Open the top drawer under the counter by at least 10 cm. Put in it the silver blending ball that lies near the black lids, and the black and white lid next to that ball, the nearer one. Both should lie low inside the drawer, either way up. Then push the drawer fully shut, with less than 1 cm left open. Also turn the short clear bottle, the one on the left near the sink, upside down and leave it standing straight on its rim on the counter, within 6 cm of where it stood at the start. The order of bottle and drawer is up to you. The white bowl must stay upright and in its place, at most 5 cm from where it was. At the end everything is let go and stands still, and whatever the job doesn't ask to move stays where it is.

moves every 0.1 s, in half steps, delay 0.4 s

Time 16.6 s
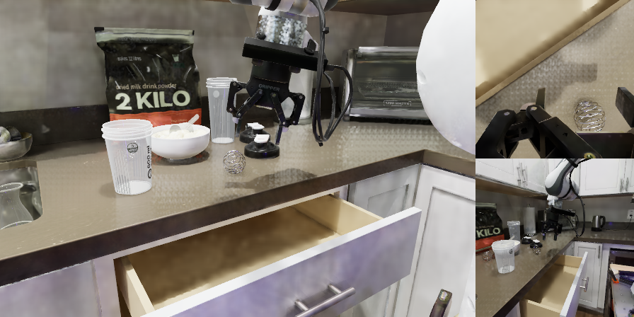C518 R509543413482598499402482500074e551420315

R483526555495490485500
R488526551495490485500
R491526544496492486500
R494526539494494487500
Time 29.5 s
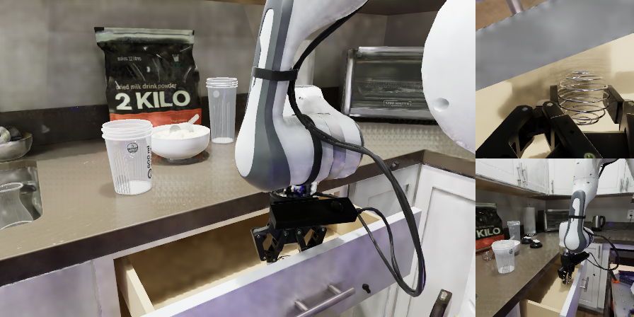C518 R524603390500600500402500480050e539437350

hold
hold
R500496498
R502496498
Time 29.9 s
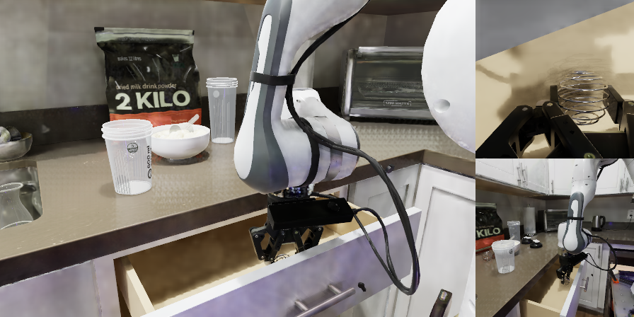C518 R524604393500600500402500479050e538438351

R502496498
R502496498
R500496498
R500496498
R499496496
R499496496
R499496496500500500515
R499496496500500500515
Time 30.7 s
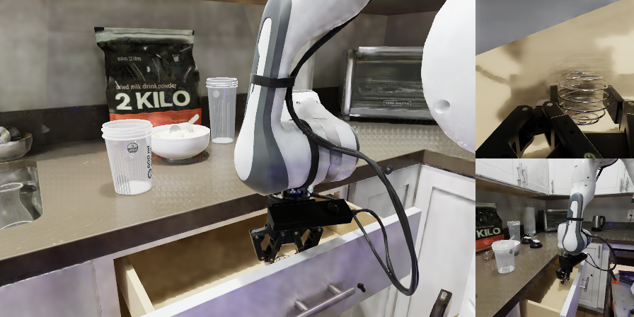C518 R524604393500600500402500479050e538439352

R499496496500500500515
R499496496500500500509
R499468496
R499440496
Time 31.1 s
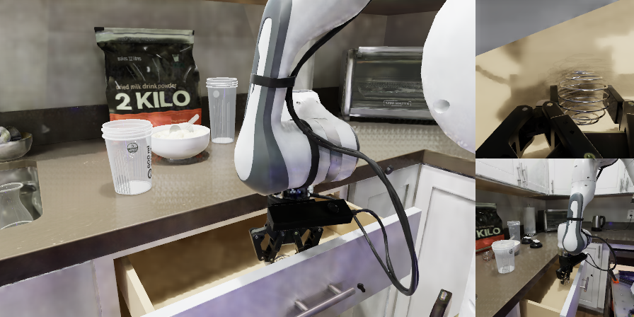C518 R524604393500600500402500480053e538439352

R499398496
R501364494
R501340492498502498500
R502330488498504500500
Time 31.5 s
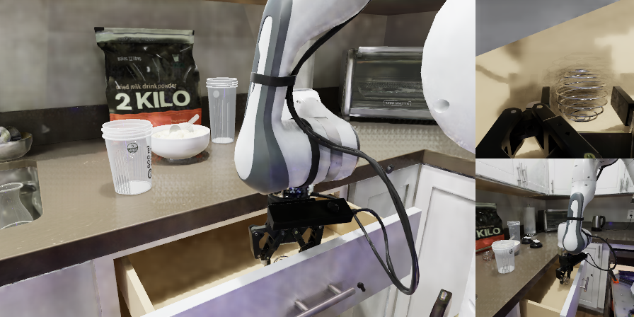C518 R524603393500600501402500480066e539437350

R501326484500508500500
R503330481500510500500
R500334490502514500500
R500338500502514502500
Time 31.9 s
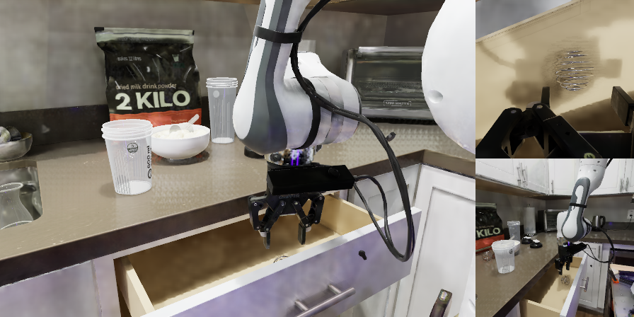C518 R523587395500600501402500480066e544428336

R496360537502516502500
R492380574502516500500
R487420597502514500500
R485458610500512498500
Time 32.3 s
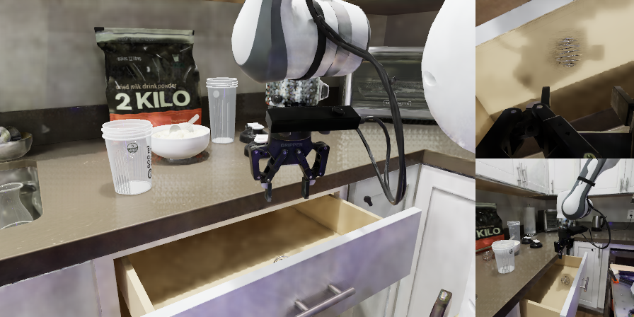C518 R523563395500600502401500485066e551420313

R483488610496510499500
R483508586494506499500
R482516588494506499500
R481516594494506499500
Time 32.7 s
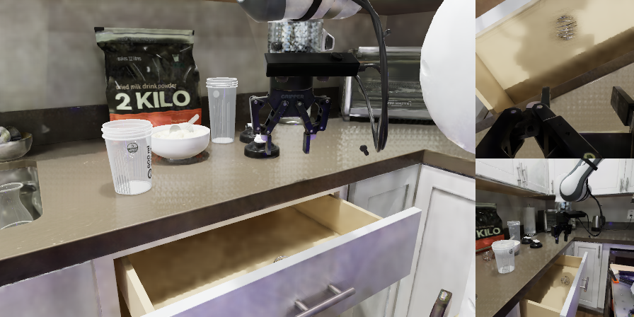C518 R524543405499600508400500494066e555419303

R481514606496508499500
R484512588494506499500
R484514592494506499500
R483514596494506499500
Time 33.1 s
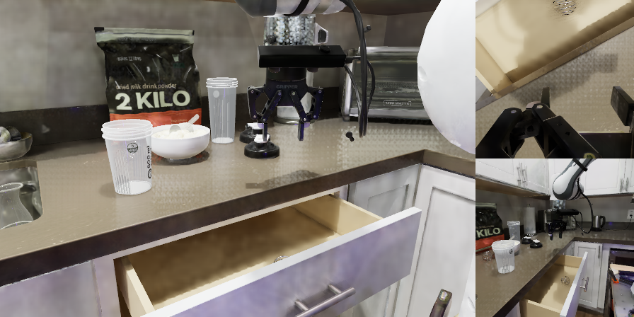C518 R523542415500600509400500497066e553419311

R483514608496506499500
R484514588496504499500
R482518592496506499500
R483518596496506499500
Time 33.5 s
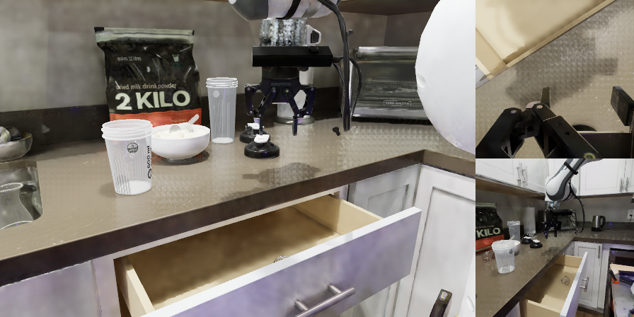C518 R522542427500600509400500501066e550421320

R481516606496506499500
R483518586494504499500
R482520590494506499500
R481520596496506499500
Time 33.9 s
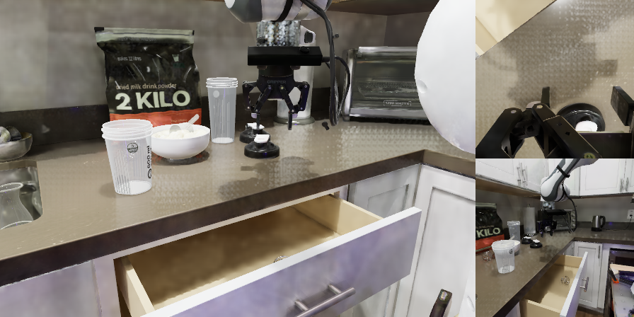C518 R521542438500599511400500504066e548424329

R480518602496506499500
R481520586496504499500
R482522580496504499500
R481524570494504499500
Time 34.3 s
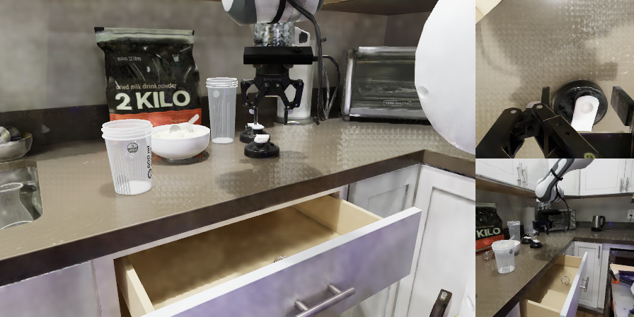C518 R520542450500599511400500508066e546428337

R482522564494504499500
R481520558
R482520550
R482522541496502501500
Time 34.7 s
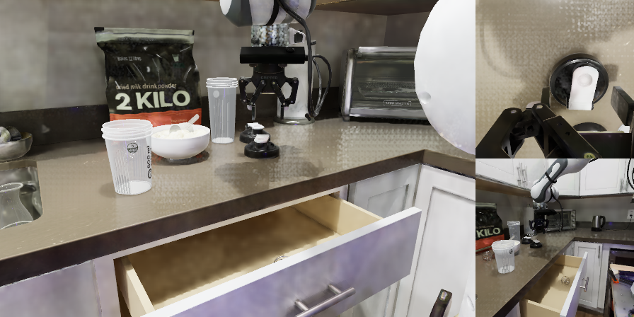C518 R519542461501599512401500511066e545432345

R483522535
R483522531
R482522529
R482520529
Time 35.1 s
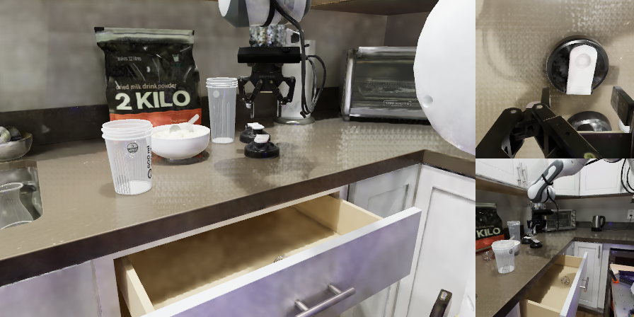C518 R519542468501599512401500513066e544436350

R481522523
R482522517494500501500
R484522513494500501500
R483522509494500501500
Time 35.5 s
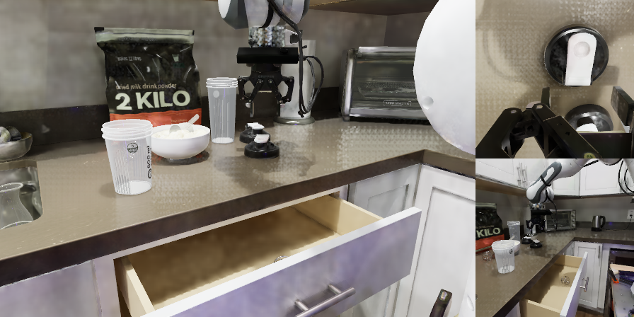C518 R519542471501599513401500514066e543438352

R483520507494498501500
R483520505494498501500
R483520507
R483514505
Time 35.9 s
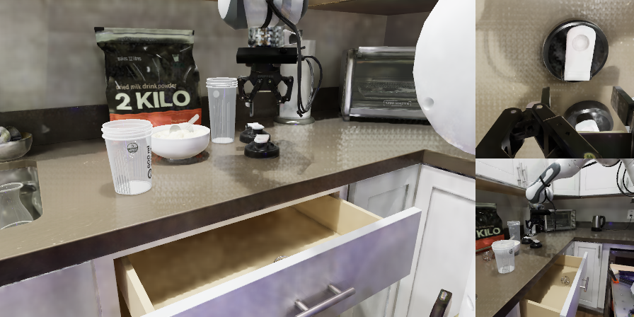C518 R519542473502599513401500514066e543439354

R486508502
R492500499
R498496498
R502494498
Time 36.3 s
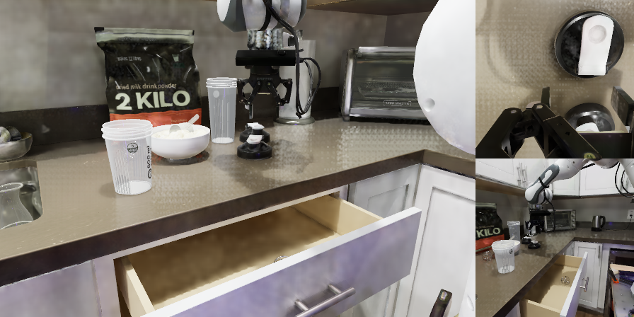C518 R518544473502599511401500514066e543441355

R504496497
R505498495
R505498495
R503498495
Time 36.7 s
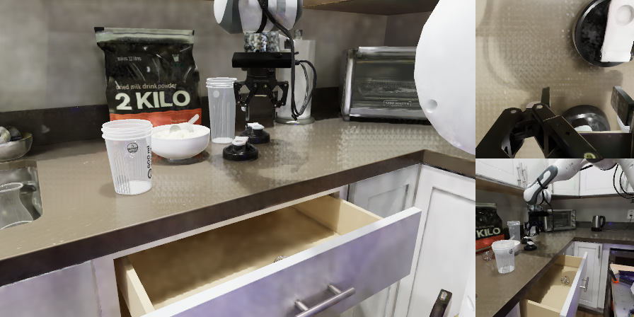C518 R516545474501599510401500514066e542442356

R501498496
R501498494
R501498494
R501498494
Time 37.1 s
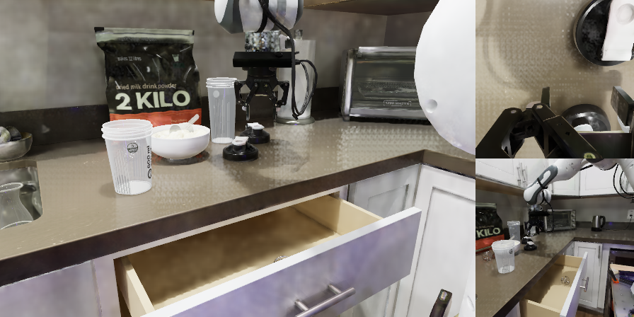C518 R517545474501599510401500514066e542442356

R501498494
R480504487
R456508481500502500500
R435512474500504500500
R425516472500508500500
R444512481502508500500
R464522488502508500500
